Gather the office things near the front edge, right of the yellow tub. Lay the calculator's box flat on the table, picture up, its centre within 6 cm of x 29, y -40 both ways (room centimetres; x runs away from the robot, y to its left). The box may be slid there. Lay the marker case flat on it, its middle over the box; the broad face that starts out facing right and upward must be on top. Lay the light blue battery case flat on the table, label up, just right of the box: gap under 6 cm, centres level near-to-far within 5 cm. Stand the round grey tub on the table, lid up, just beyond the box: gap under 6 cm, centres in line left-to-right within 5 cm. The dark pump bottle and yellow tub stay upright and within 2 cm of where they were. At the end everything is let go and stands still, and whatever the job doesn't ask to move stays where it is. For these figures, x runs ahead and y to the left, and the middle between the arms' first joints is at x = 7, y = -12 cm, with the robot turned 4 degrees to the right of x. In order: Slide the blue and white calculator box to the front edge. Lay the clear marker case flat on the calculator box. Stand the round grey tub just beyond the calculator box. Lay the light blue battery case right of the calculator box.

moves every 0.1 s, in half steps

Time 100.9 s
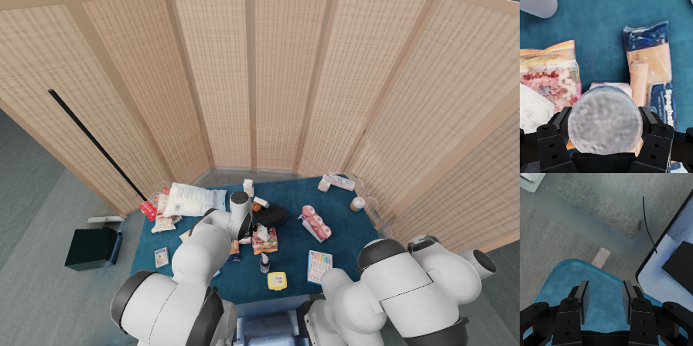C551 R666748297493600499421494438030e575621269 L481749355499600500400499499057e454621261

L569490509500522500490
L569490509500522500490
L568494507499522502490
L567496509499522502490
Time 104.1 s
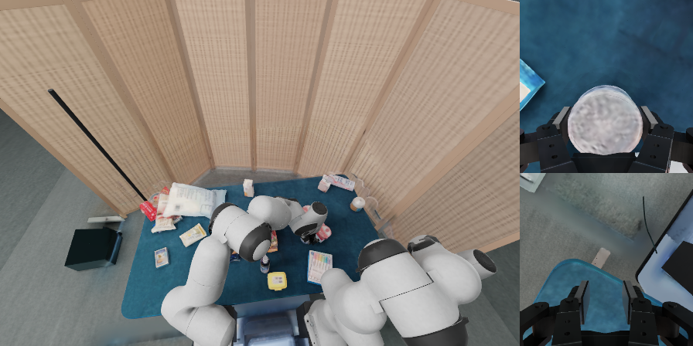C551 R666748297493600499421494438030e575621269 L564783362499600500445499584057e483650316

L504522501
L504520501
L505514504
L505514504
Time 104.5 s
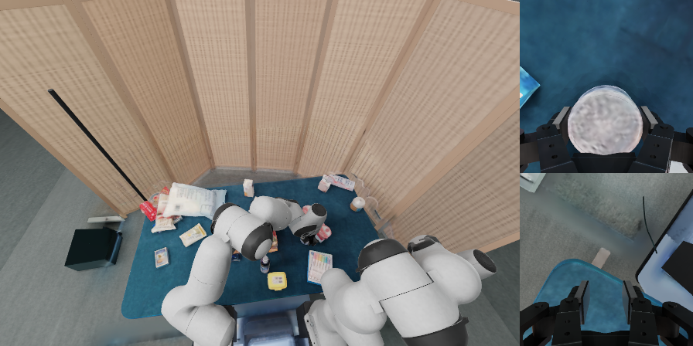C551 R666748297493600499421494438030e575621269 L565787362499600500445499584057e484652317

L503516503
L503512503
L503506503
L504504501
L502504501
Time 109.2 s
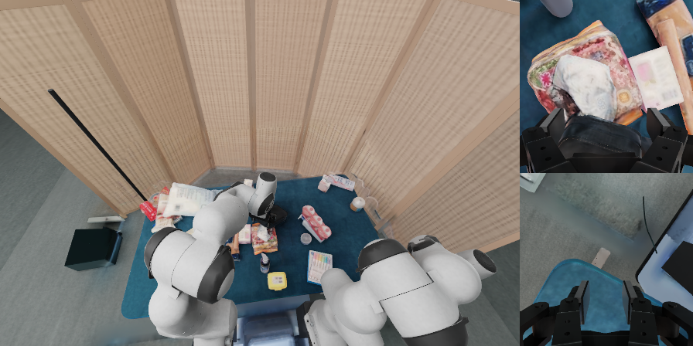C551 R666748297493600499421494438030e575621269 L494748368492599485404496528072e456624284

L290530477483444507500e466492482
L255534420474412508500e460490469
L270530436480440502500e461492473
L316528420485446495500e467494473
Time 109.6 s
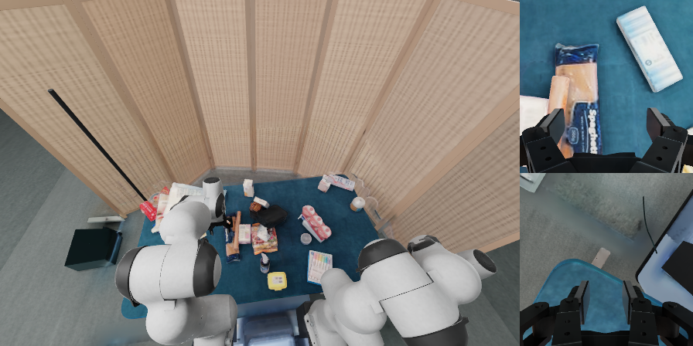C551 R666748297493600499421494438030e575621269 L448754356501595469402494480072e448622279

L386520383477428500500e479496469
L351524352475428491500e472494458
L399514407493456491500e482496466
L493502478496490499500e500498489
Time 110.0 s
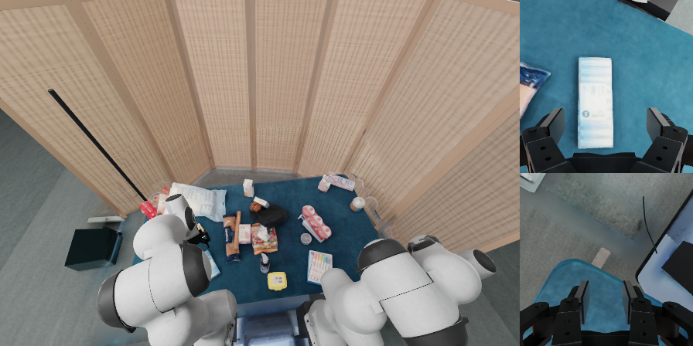C551 R666748297493600499421494438030e575621269 L426758333519590461417493444072e445622273

L520498509
L502500505
L492500497
hold
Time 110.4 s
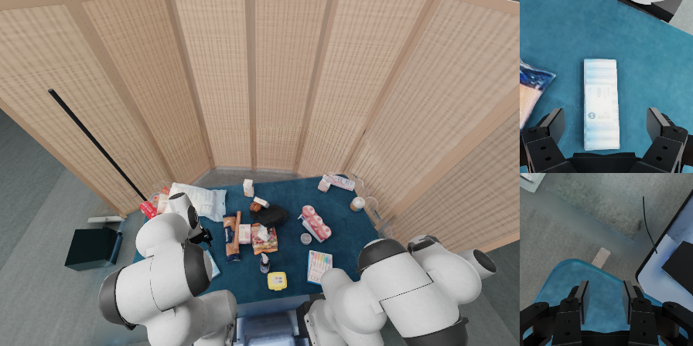C551 R666748297493600499421494438030e575621269 L428758334519590460417493445072e445622274

hold
hold
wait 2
L501524496508498503500
L505548491513498505500
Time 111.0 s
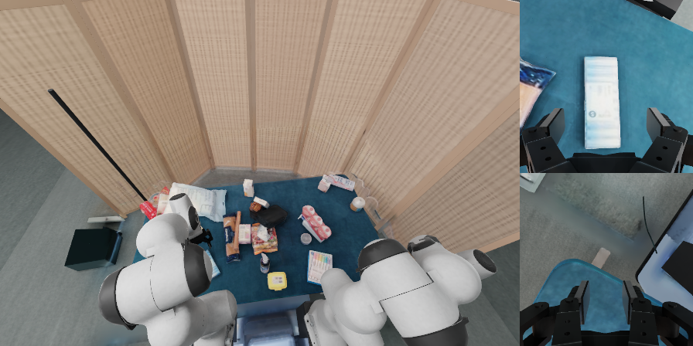C551 R666748297493600499421494438030e575621269 L428761334518591463417493444072e445622274

L510566484518498504500
L511564487516498503500
L509562493516498503500
L510562491514498503500
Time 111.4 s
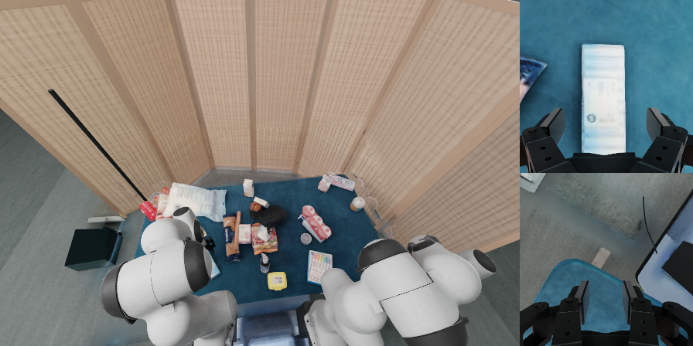C551 R666748297493600499421494438030e575621269 L430774331515595473418497442072e444622277

L506538494508498501500
L506530496504500499500
L504528499
L506536494504500501500
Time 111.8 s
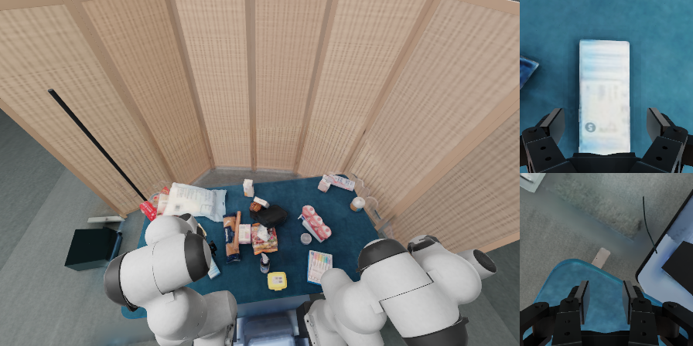C551 R666748297493600499421494438030e575621269 L430780329515596476419498442072e443623282

L506524496
L504512499
L504514499
L503518497
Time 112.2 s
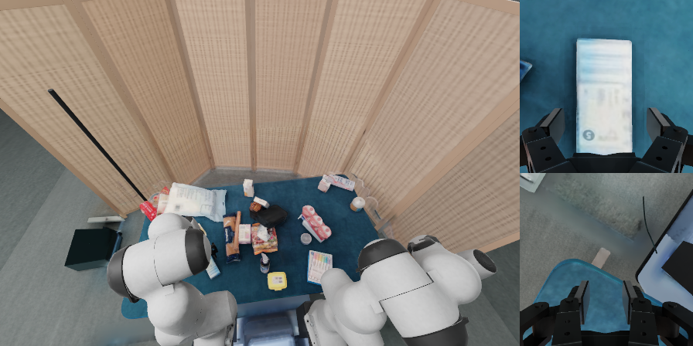C551 R666748297493600499421494438030e575621269 L431784329514596477419498442072e442624286

L505518498
L504514499
L504514499
L503516497
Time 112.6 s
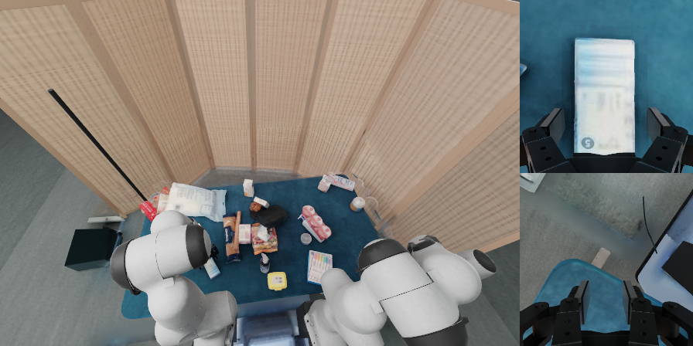C551 R666748297493600499421494438030e575621269 L432787328514596477419498442072e441625289

L503510499
L502504501
hold
hold
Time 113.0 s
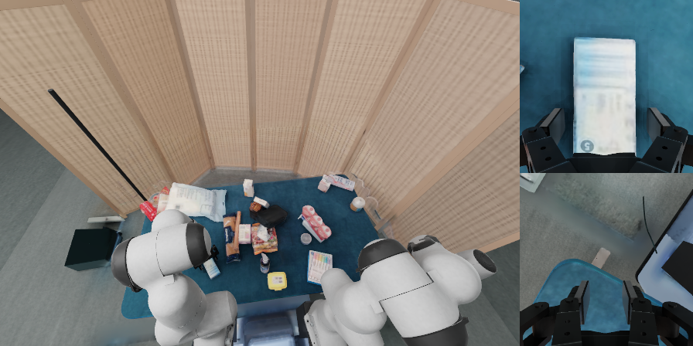C551 R666748297493600499421494438030e575621269 L432788328514596477419498442072e441626291

hold
hold
hold
L500500500500500500460
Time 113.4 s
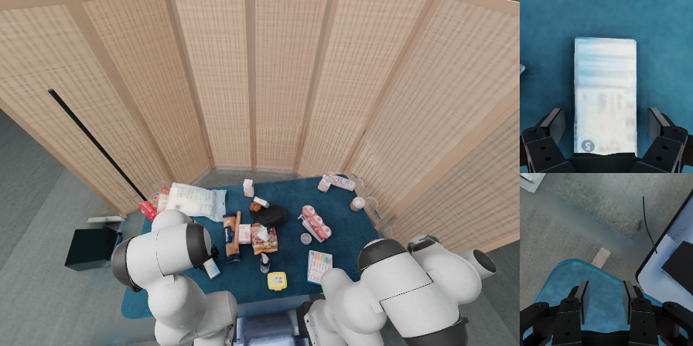C551 R666748297493600499421494438030e575621269 L432788328514596477419498442070e441626291

L500500500500500500460
L500500500500500500460
L500498500500500500460
L500498500500500500460
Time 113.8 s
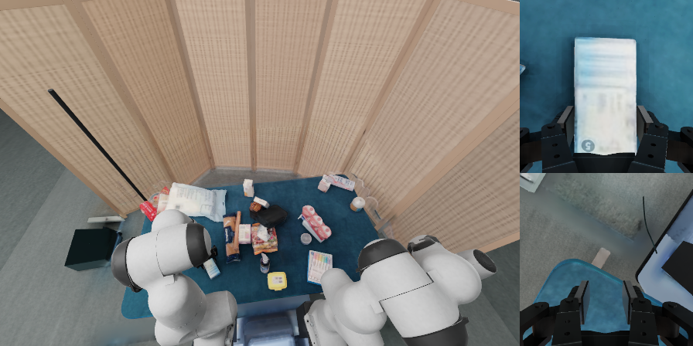C551 R666748297493600499421494438030e575621269 L432788328514596477419499442051e441626290

L500498500500500500460
L500470500500500500460
L500444500
L509424505
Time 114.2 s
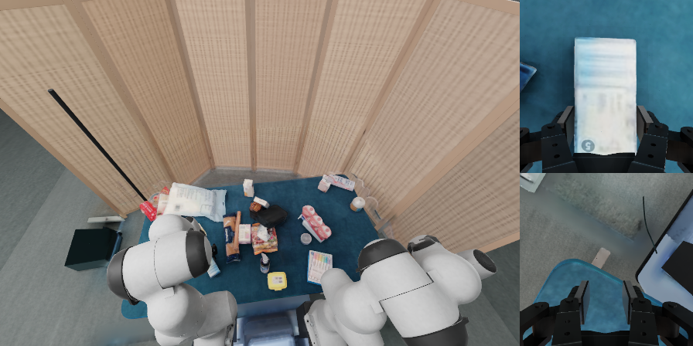C551 R666748297493600499421494438030e575621269 L432780329515596478419499442051e443623282

L516428508
L528440516
L533442520
L521466514
